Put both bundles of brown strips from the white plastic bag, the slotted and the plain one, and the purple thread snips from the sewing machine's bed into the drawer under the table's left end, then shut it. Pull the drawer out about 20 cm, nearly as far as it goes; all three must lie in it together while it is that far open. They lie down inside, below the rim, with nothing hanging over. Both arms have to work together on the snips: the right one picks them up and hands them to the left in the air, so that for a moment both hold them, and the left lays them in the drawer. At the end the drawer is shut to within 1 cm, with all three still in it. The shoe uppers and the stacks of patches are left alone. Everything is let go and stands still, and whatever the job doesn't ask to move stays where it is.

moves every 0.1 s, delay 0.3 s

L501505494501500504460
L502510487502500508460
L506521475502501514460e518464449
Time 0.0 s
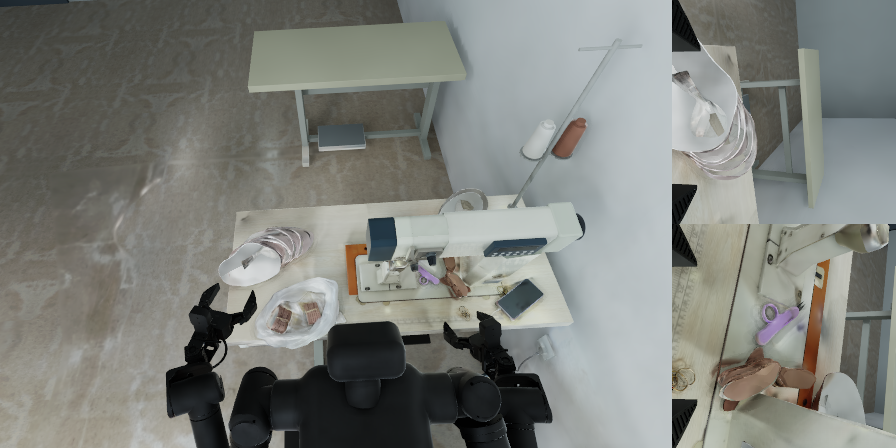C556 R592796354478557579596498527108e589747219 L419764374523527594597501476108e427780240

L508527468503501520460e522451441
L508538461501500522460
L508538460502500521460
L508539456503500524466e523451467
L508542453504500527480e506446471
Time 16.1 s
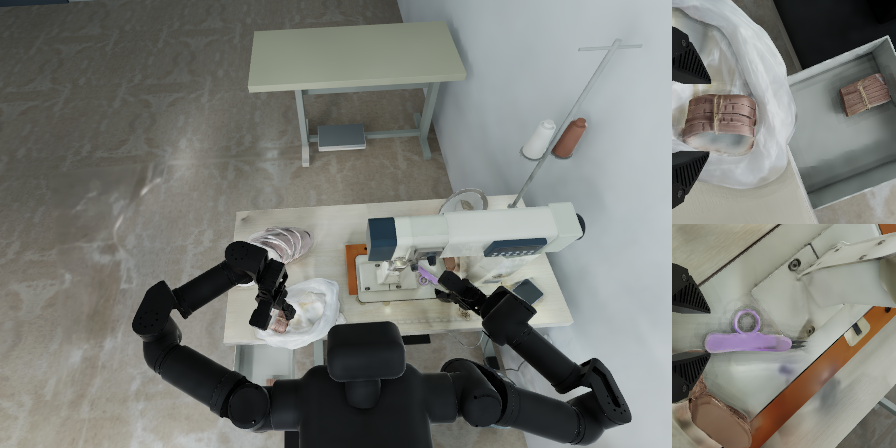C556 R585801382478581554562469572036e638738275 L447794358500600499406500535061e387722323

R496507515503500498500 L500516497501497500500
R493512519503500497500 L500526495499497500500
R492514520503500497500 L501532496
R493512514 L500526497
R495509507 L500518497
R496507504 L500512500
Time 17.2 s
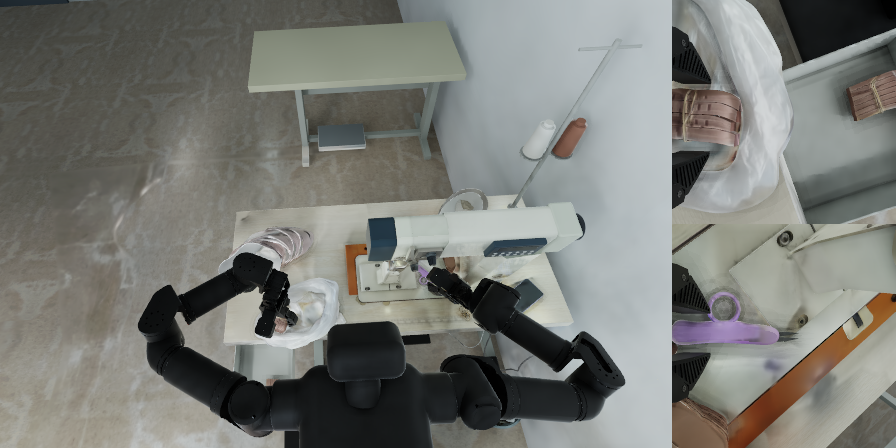C556 R582808392481579558561463570032e639734288 L447809357500600500405500532057e388727322

R500501499500500500477 L500500499500500500460
R499501499500500500477 L500500499500500500460
hold
hold
hold
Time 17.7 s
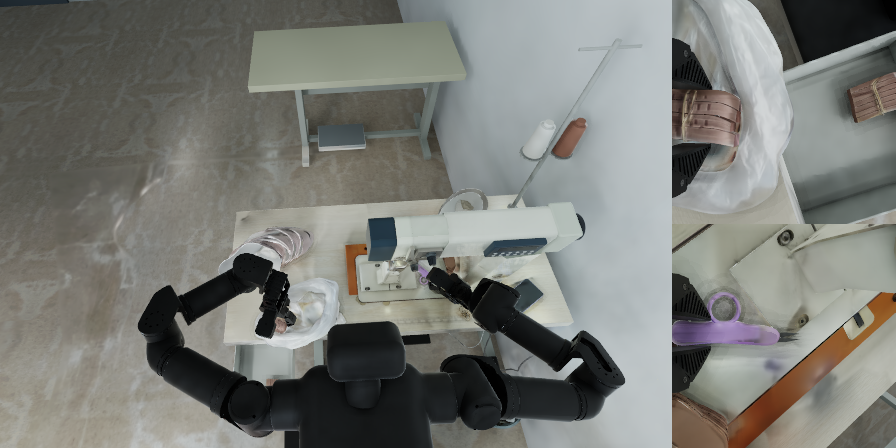C556 R582808392482579558561463570024e639734288 L447809357500600500405500531048e388727322

hold
R501496499 L500498500
R503494497 L500496500
R507488490502499502490 L500491501
R510485482503499504490 L500487502
R514486471506497509490 L500481502
R515487464509495512490 L500476501
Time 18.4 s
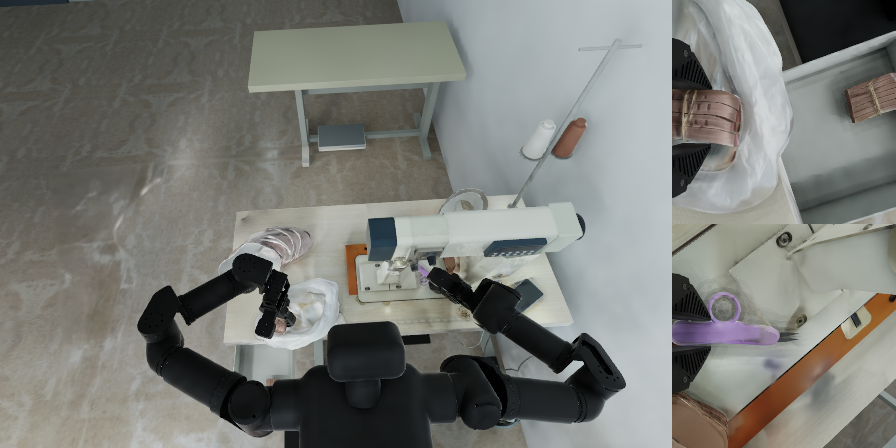C556 R582807392481579559561463570024e639734287 L447809357500600499405500531048e387727322

R519494460508496512490 L500477502
R518495465507497511490 L500480502
R516498476505499507490 L500486502
R512499484503499504490 L500490502
R506500492 L500494501
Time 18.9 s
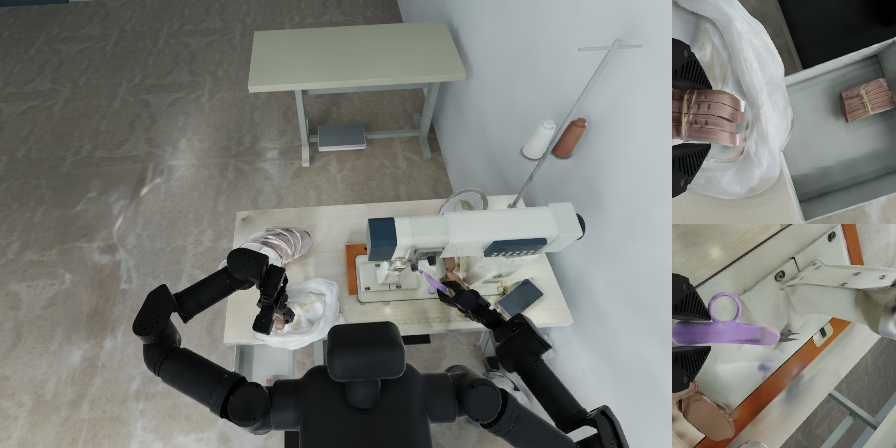C556 R585798377462564567560462570024e630740251 L447799356500600499405500531048e387724322

R505502497 L500497501
R502501499
hold
hold
hold
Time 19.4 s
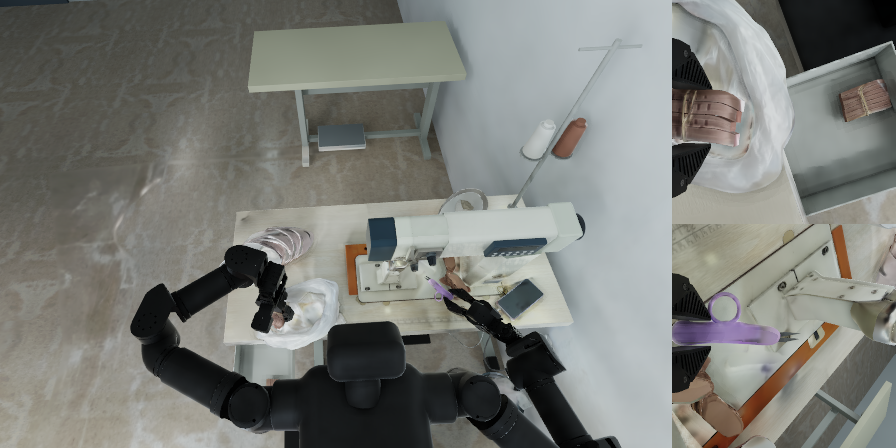C556 R589797372457559569561463570024e624739241 L447796357500600500405500531048e386722320

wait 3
R496500494500498501490 L497500494500495500490
R492501489499496502490 L494500489500489500490
R482502479499493503490 L488500478500480500490
R474502472499490504490 L484501470499473500490
R463503469498487505490 L482501464499470500490
R457502472497486506490 L482501463499470500490
R451501479498485506490 L482501463499470500490
R448500485498484506490 L482502463499470500490
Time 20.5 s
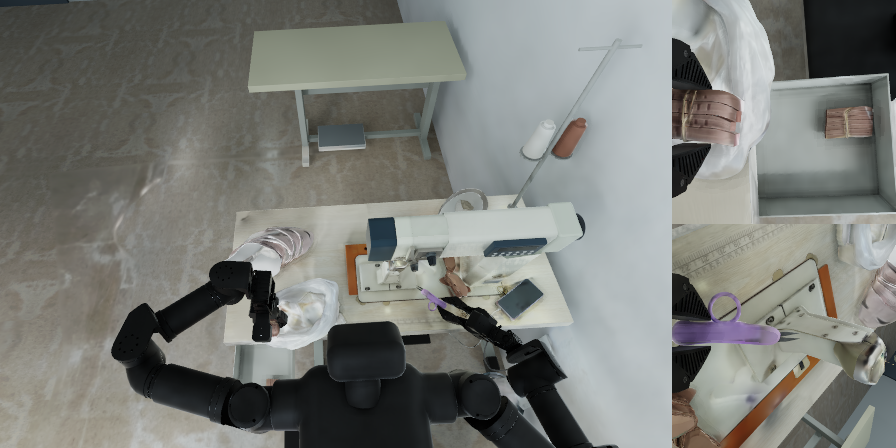C556 R580797363446557562554466577024e623737238 L441795349500600500400500498048e379723306

R446498490498484506490 L482502463500469500490
R445497494499484507490 L482502464500469500490
R445497496499485507490 L484507465499469500490
R447498497498485506490 L485511465499469500490
R447498496498484506490 L487518467499470499490e520501444
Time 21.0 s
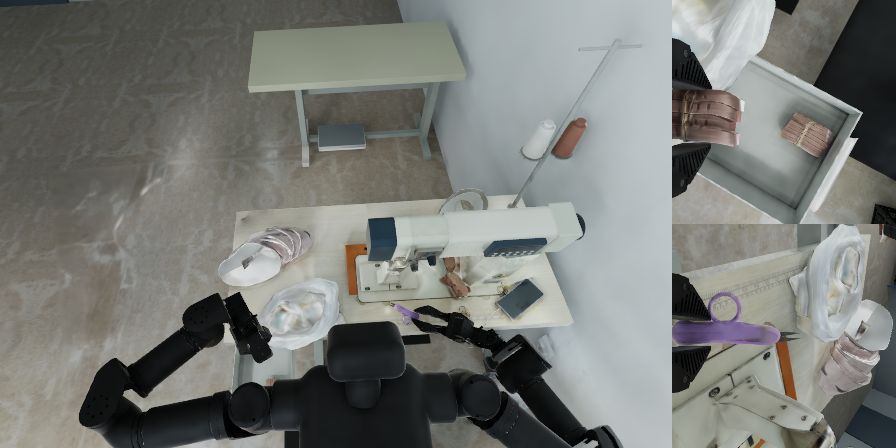C556 R555798355426552543534473590024e628738247 L430795332500600500416500445048e375723274

R447498496499484506490 L489524470500469499490e522500451
R448498497500490504490e503512551 L493530475500469499490
R449498497500495501490e495521536 L496533476498469499490
R446496496 L499537480498469499490
R445493497 L500538484498469499490
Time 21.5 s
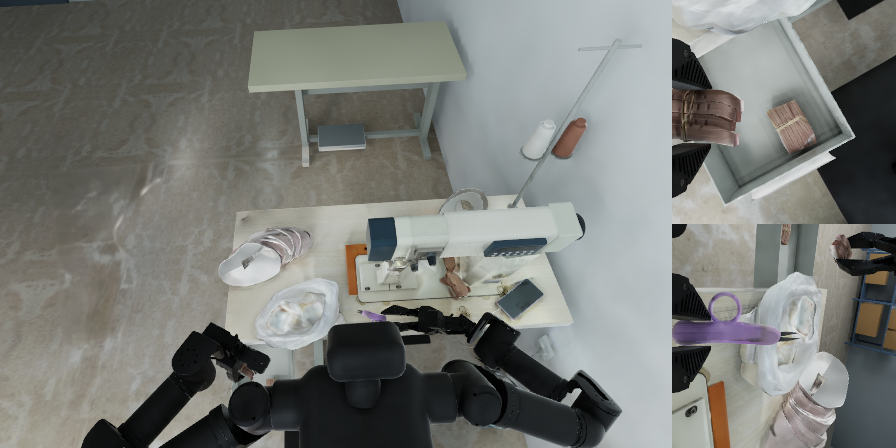C556 R529797354413544522514479597024e635743272 L421804318500600501459501409048e381722247

R449492497 L503548487498482499490
R454492497 L502557492499494499490
R467494498 L500547492e491514520
R477494499 L499532493e495512514
R490497500 L500520498
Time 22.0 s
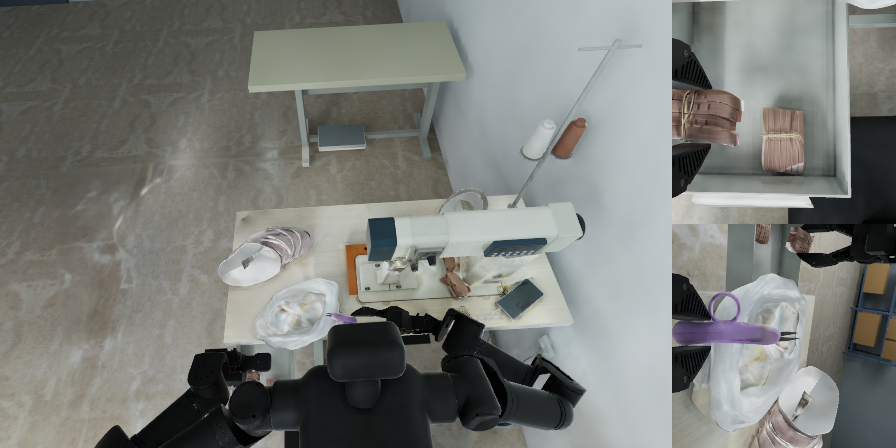C556 R506797353413545519511479597023e629757283 L420821313500600502502502400048e382723245

R496498500 L499515498
L499508499499500500514
L499503499500500500510
L499501499500500501508
L499501499
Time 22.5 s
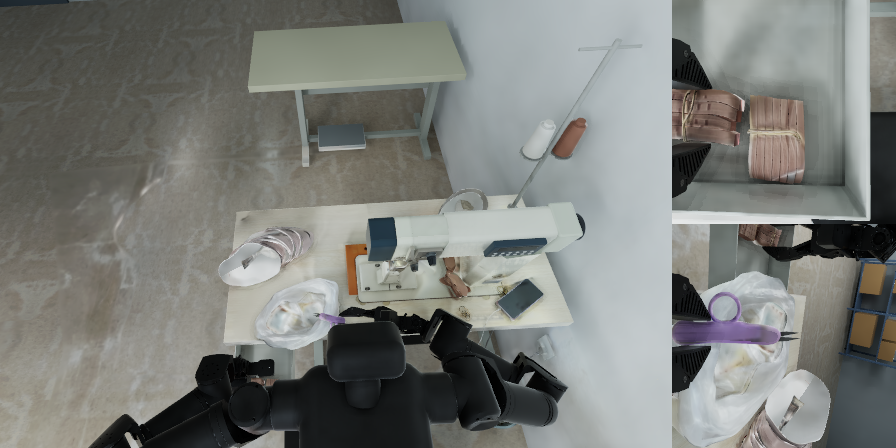C556 R497796353412544519510479597023e623765286 L420837311501600500503500400048e379728252

hold
hold
hold
R493499499 L500488499
R487499498500498500490 L500475499
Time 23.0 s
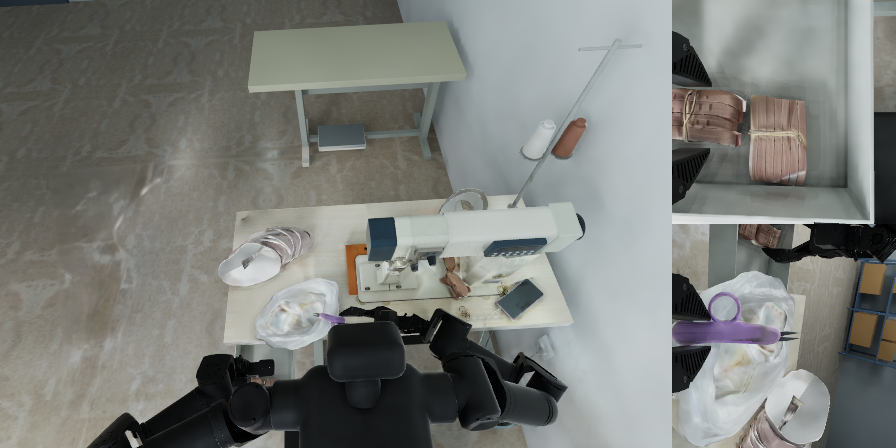C556 R497796353412544519510479597023e622766286 L420837311500600500503500400056e380728252

R473497496500496499490 L501453503501498494488
R463498496500495498490 L502437505502497489488
R453494492500494498490 L501430517504494488490
R450495490500494498490 L504430524504493486500
R449496484500494498490 L509434534504493490500
R450498480500493498490 L511438541504493496500
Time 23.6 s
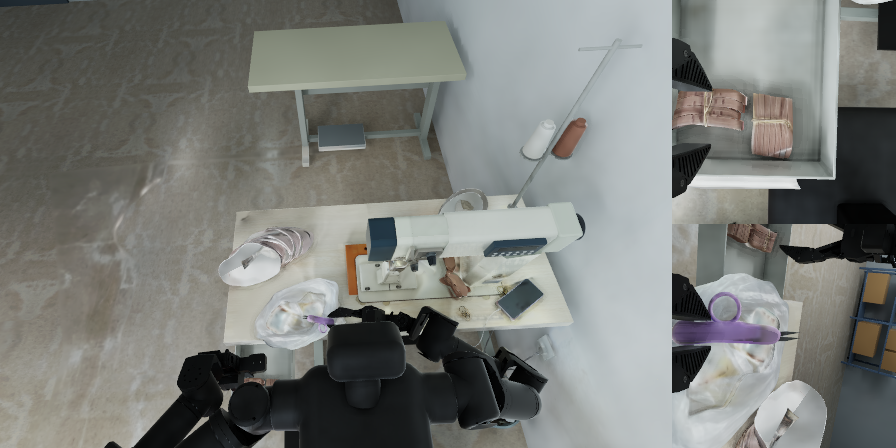C556 R485796352413546515505479598023e614773293 L422817309513599497506497400047e386726239

R452499475500493498490 L519444542503495502500
R455501473500493497490 L519449541503495506500
R462502472500494498490 L515463530502497506500
R468502474500495498490e468507506 L509475522502498505500
R479504480499496498490 L505488510
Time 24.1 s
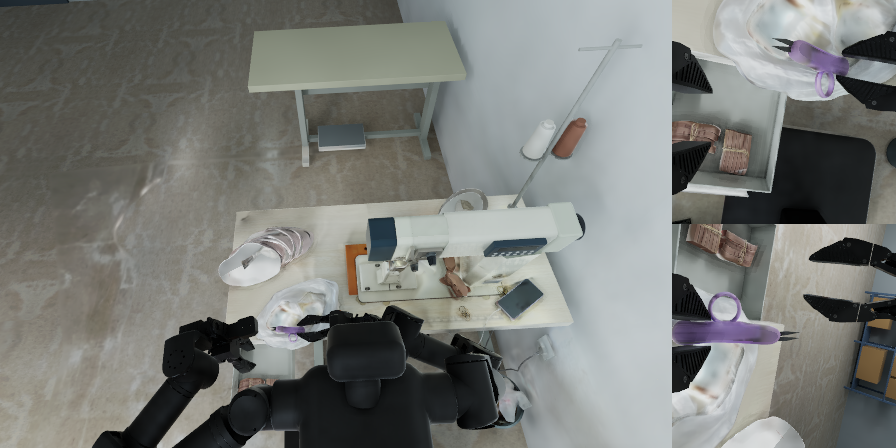C556 R461796344414550506495479598023e593782306 L430787325524597501519497402044e382732248

R485502485499497499490 L501495504e498490506
R494502494 Le500493498
R498501497 L498499502
hold
hold
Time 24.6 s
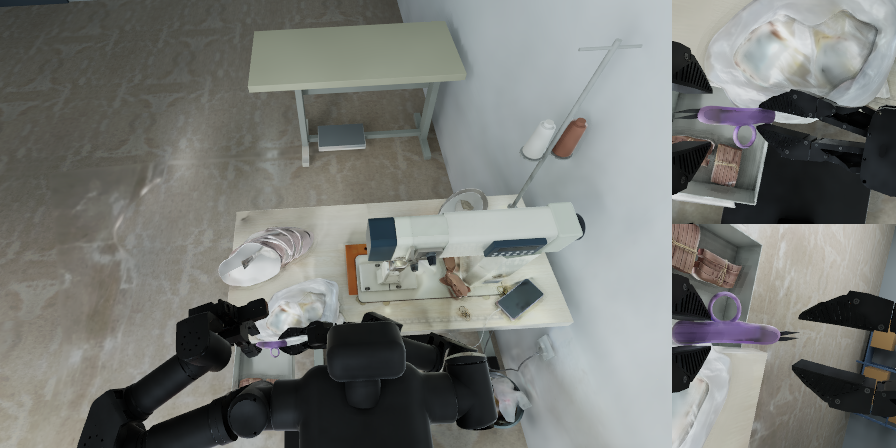C556 R449797335415553500487480597023e581785310 L434778331519598503522499402044e375727267

hold
hold
L502510499501500500500
L505520499502500500500
L507525497501501500500
L507525497
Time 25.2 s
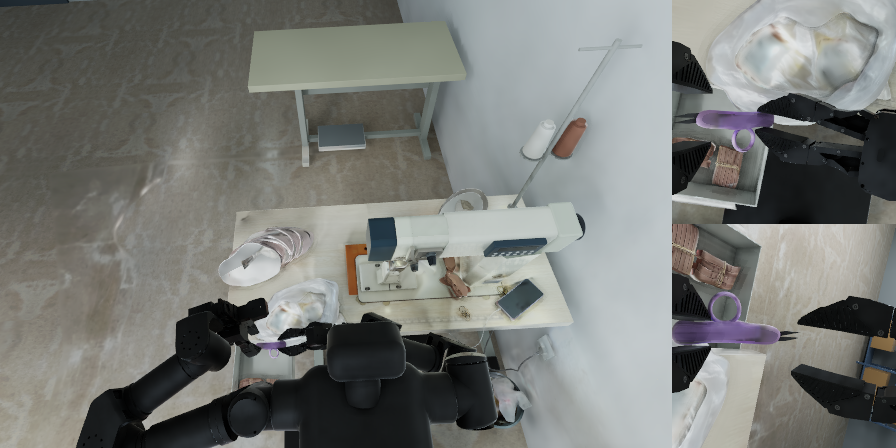C556 R448797335415553500487480597023e580785310 L434779332519598504522500402044e375727267

L505520497
L504514497
L503507499500501500460
L502502499501500500460
L501500500501500500465
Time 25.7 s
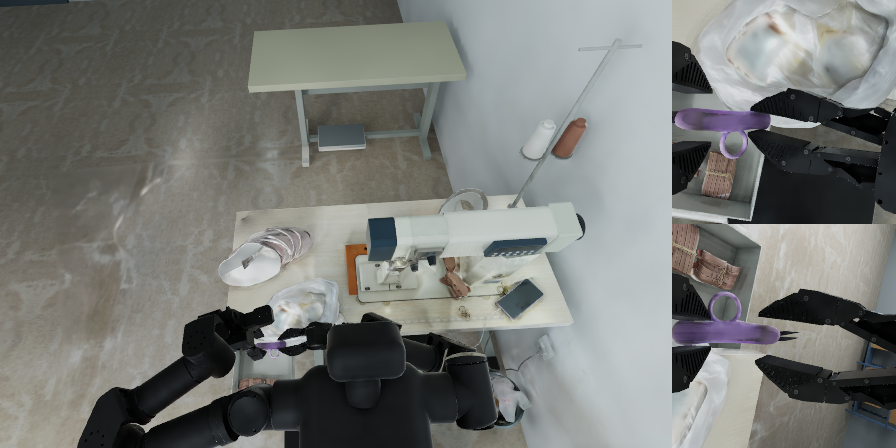C556 R449797335415553500487480597023e581785310 L436789332518598506522502402044e376728265

L501500500500500500480
L501500500500501500480
L500500500500501500480
hold
hold
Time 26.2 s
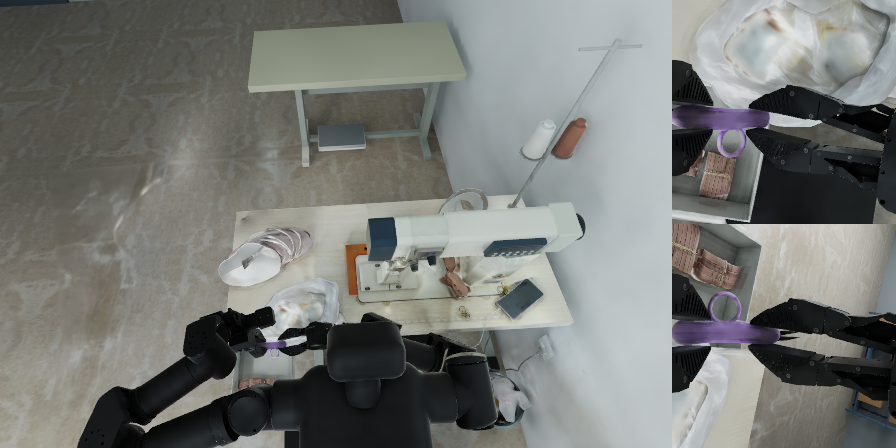C556 R449797335415553500488480597023e581785310 L436790332518598507522502402021e376728265

hold
R500499500500500500522
R500499500500500500522
R508494501500500500520 L498502496
R517489501500500500509 L496504493
R536484507501501500528 L492512482502498495490
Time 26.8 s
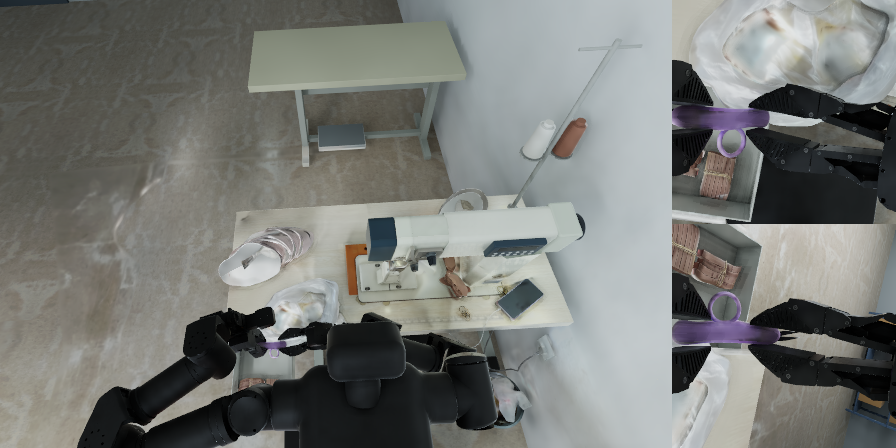C556 R449797335415553500487480597030e582785310 L436790332518598506521502402021e376728263

R550482510500501500526 L488519473504496489490
R557486515500501500520 L488536475504492482490
R556490517501501500508 L490549484505491478490
R543495515 L494563495506489474490
R530497511 L498570505507489472490
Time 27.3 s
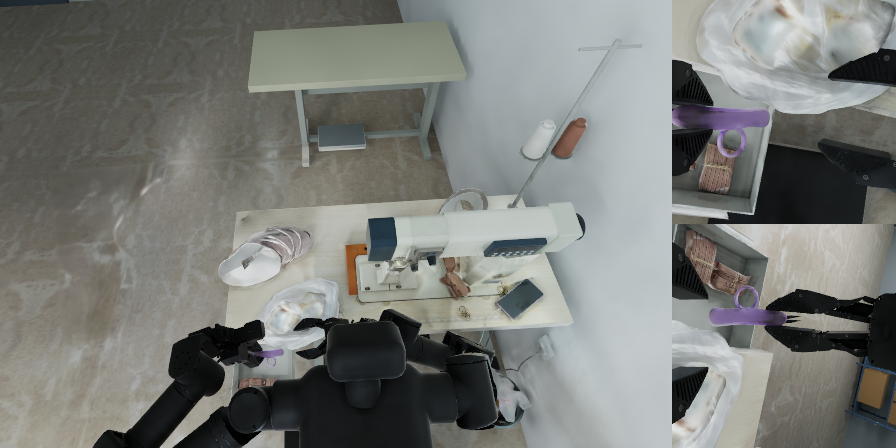C556 R464791335415553499487481597064e593782308 L433796325529595512524505403021e384731243

R514499505 L499569514505492479490
R506500503 L498566519502494488490
L500546519501498494490
L500531513
L500518511
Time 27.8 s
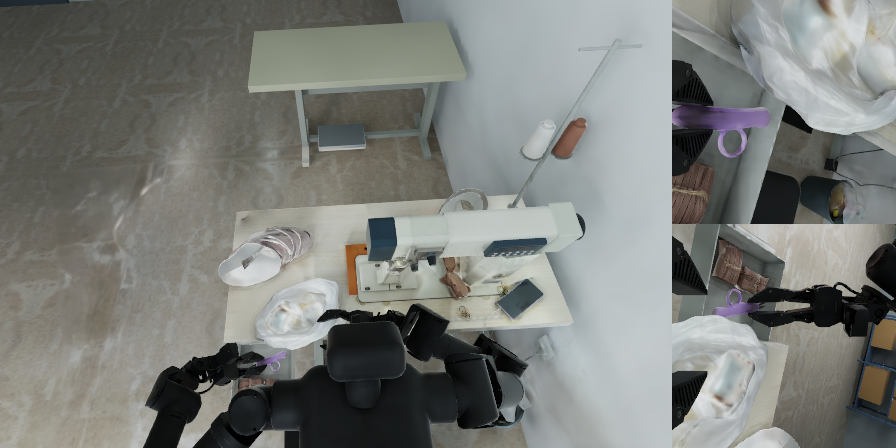C556 R479789339415553500487480597069e608776302 L431826328560575528539503408021e393740234

L500513508
L500507505500500500514
L500502502500500500509
L500500500500499500507
hold
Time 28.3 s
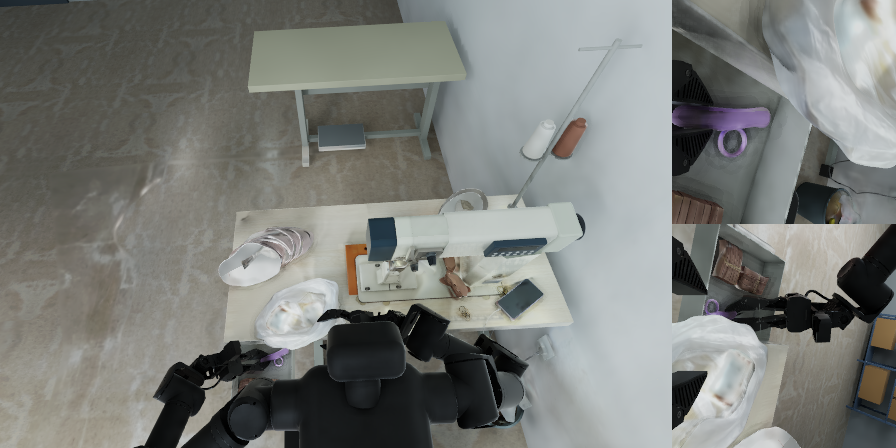C556 R480788339415553500488480597069e608776301 L431838333563573528540501408021e389749244

hold
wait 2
L496491499
L492483496
L486468486501499500500
L483457477501497499500
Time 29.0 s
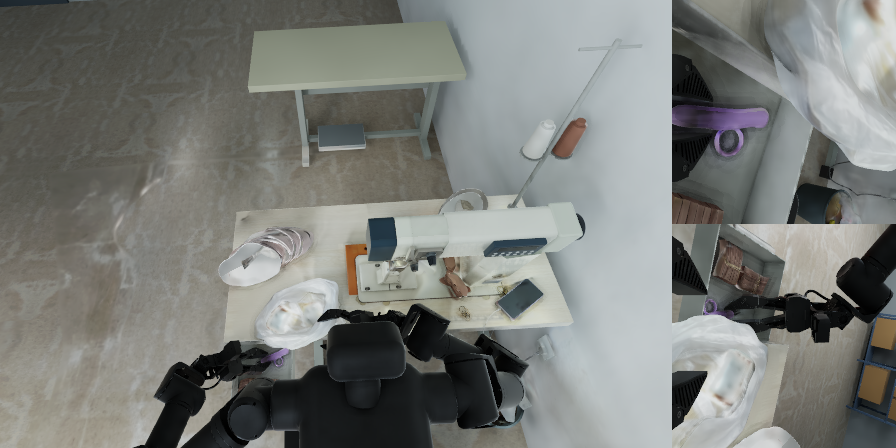C556 R480788339415553500488480597069e608776301 L431839334563573528540501409028e389749244

L485460462503492496500
L489467452505489494500
L495484440505487494500
L500494438505487494500
L502502435504486493500
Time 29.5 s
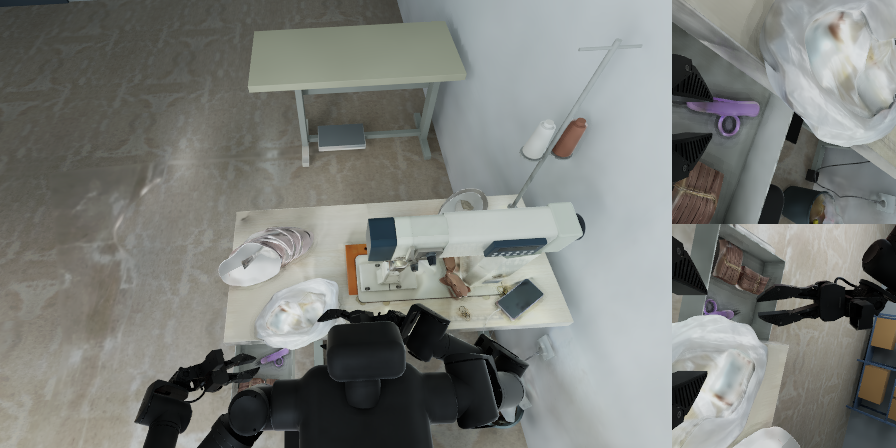C556 R480788339415553500488480597069e608776301 L424821323564568536547502412028e398741229

L502502436504486492500
L504516441504486492500
L506530448504487493500e520514497
L509545471504487493500e507533508
L510556487503488493500
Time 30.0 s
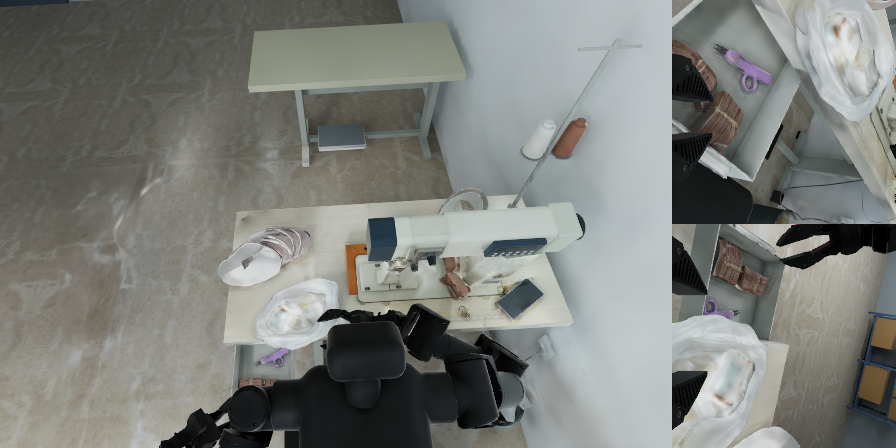C556 R480788339415553500488480597069e608776301 L423818292561556557566504425028e422736211

L507541510502493495500
L503522522501497498500
L498506522e483502506
L500501517e481495504
L501500521
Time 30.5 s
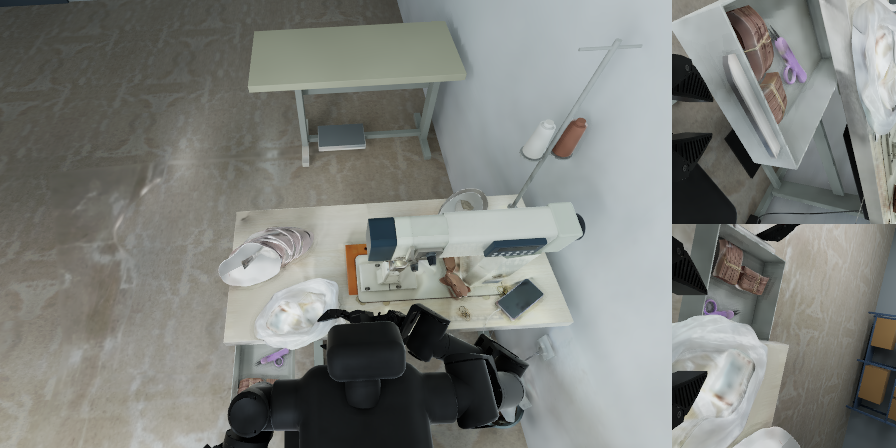C556 R480788339415553500488480597069e608776301 L427837283555547569579500438028e429751214

L501500533
L498498549
L497497557
L497497561
L497497561
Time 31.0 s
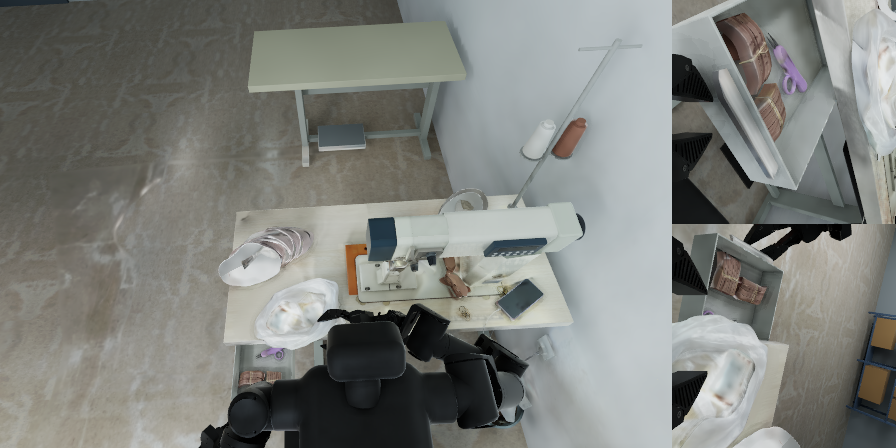C556 R480788339415553500488480597069e608776301 L425839298554547570579500439028e422752217

L498497560
L498496560
L499496549
L499496539
L500499524
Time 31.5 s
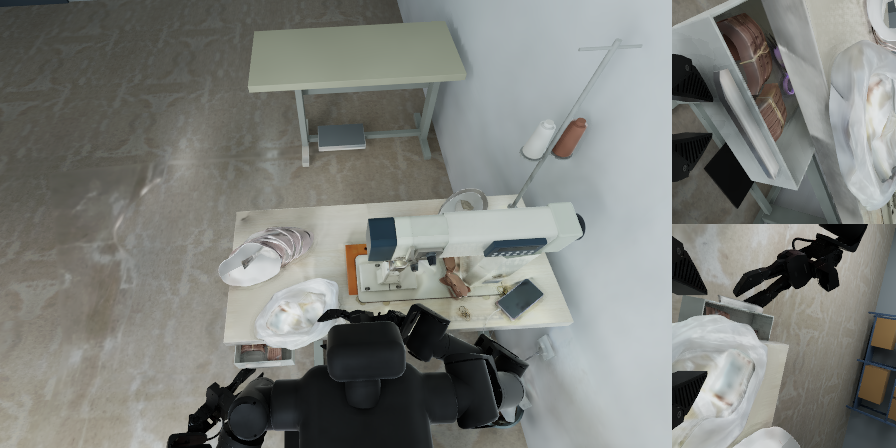C556 R480788339415553500488480597069e608776301 L424839323554547570579500439028e415757224

L500498517
L501499508
L501499504
hold
hold
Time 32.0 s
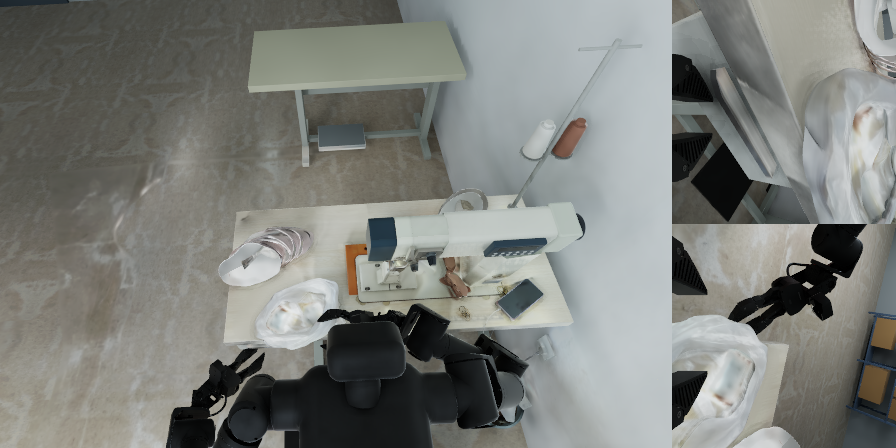C556 R480788339415553500488480597069e608776301 L424839340554547570579501439028e410763231

L500498495
L499498488
L497497469499500500540
L495496455499500500540
L495498458499500500532
L495500469499500500514
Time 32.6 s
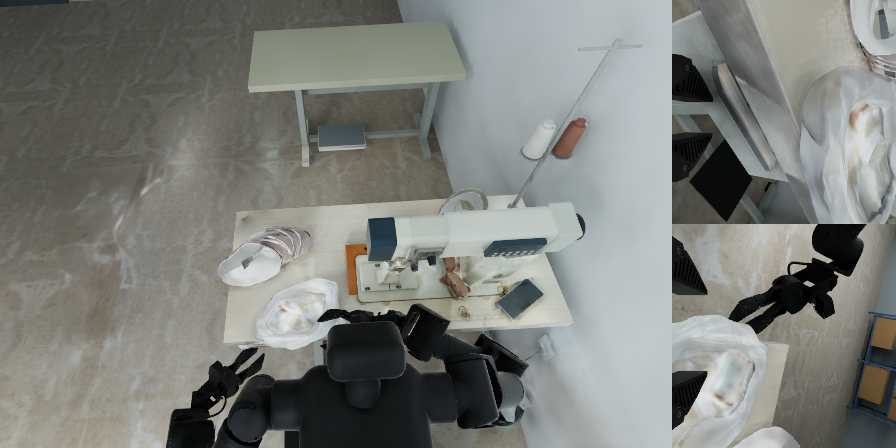C556 R480788339415553500488480597069e608776301 L424837338554546570579501438033e411762230

L497500485499500500505
L498501493
L499501498
hold
hold
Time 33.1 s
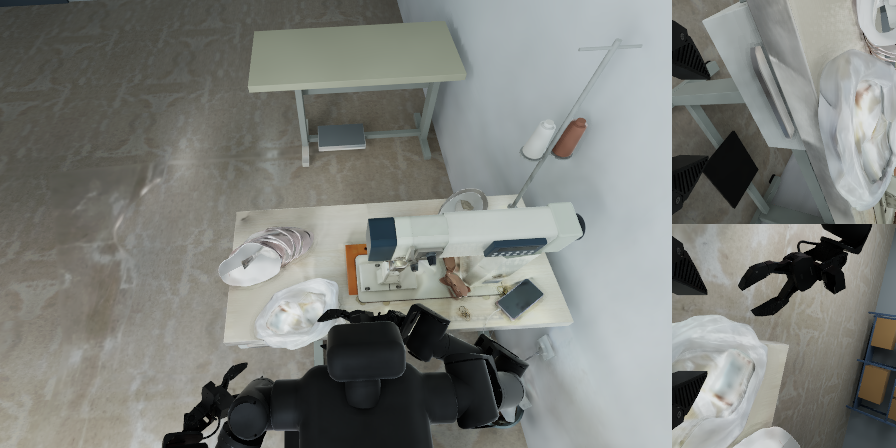C556 R480788339415553500488480597069e608776301 L422836324555546570579500438069e414756224

hold
hold
hold
hold
hold
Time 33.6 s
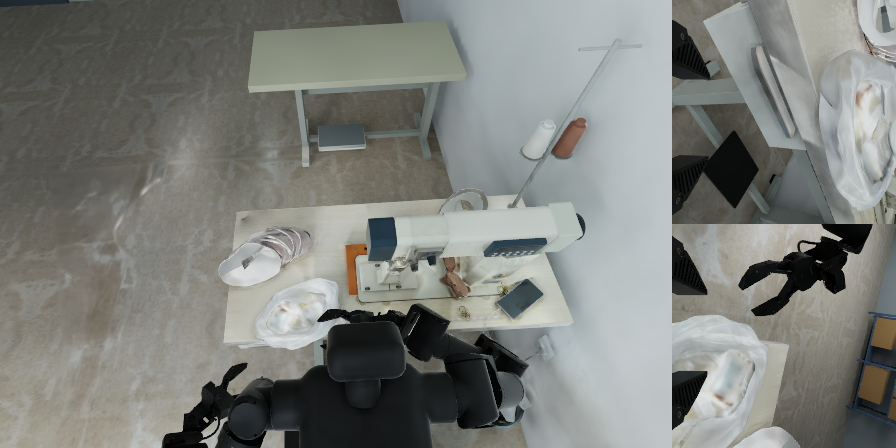C556 R480788339415553500488480597069e608776301 L422836324555547570579500438069e414756224

hold
hold
hold
hold
hold
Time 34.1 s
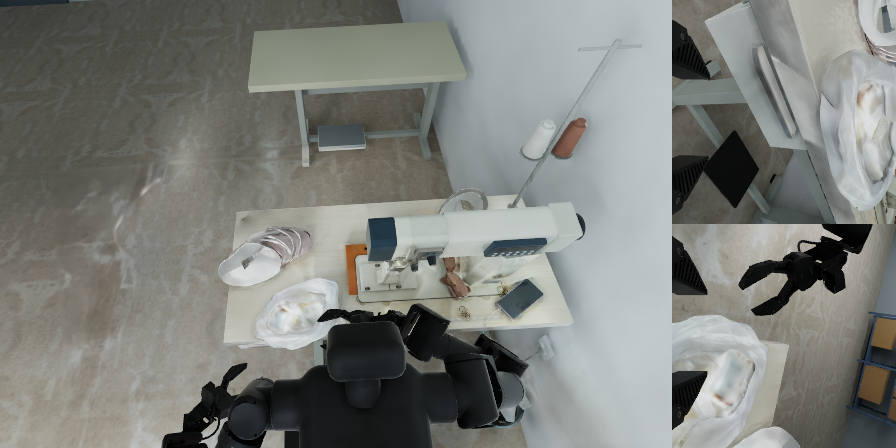C556 R480788339415553500488480597069e608776301 L422836324555547570579500438069e414756224

done
